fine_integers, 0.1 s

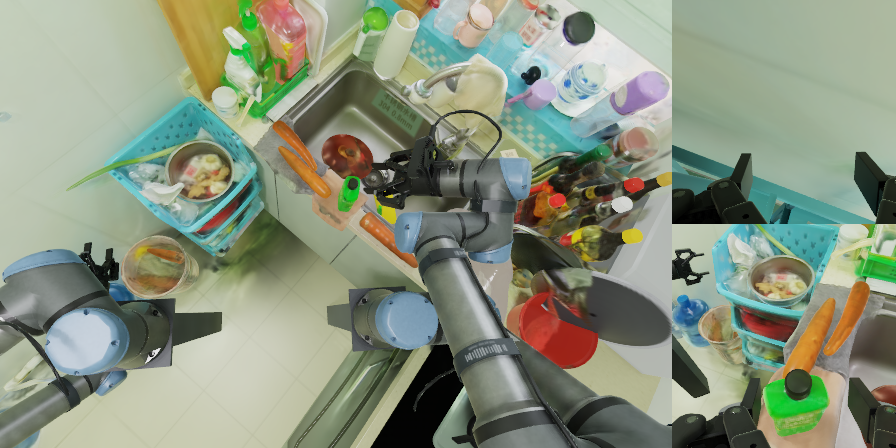R 322 -259 1049, 27 69 -67, 93 -37 -1, 60. L 264 531 624, 99 6 -11, 8 35 93, 71. Camera 34 -57 1748, 25 -15 -96, -6 -99 14
32153,-25899,104907,-20793,-14029,-9271,6050,26355,53099,62442,9643,14836,9499,7060

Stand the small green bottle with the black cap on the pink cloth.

done
